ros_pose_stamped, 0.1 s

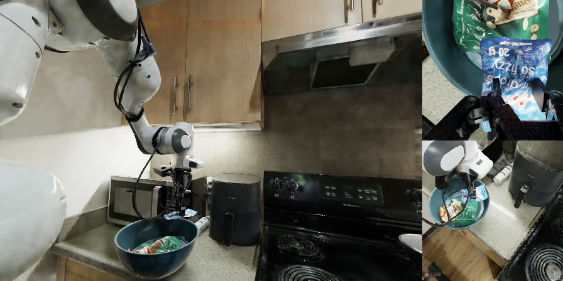R 556 58 198, 0 0 -100, 62 79 0, 42. Camera -36 -300 428, 93 37 7, 37 -93 3
pose: {position: {x: 0.5556, y: 0.0580, z: 0.1975}, orientation: {x: -0.326, y: -0.945, z: 0.001, w: 0.001}}
gripper: {position: 0.0420}

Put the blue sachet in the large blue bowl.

pose: {position: {x: 0.5494, y: 0.0861, z: 0.1973}, orientation: {x: -0.326, y: -0.945, z: 0.001, w: 0.001}}
gripper: {position: 0.0014}
